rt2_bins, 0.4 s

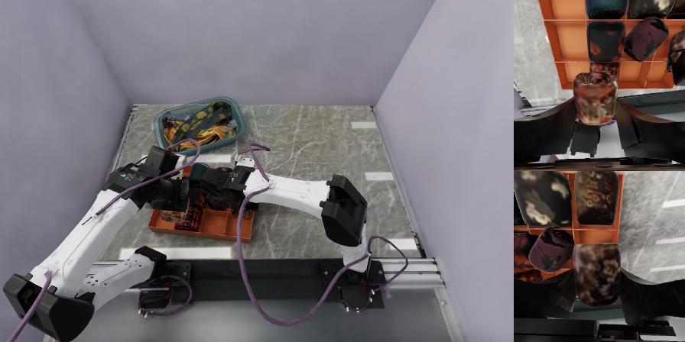R 211 44 101, 49 -8 -87, -10 -99 4, 60. L 173 244 162, 35 -4 -93, -12 -99 0, 60. Camera -119 10 858, 51 -2 -86, -1 -100 2

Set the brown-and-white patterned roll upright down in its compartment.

0 127 128 128 128 126 131 133 128 128 128 128 128 128 131
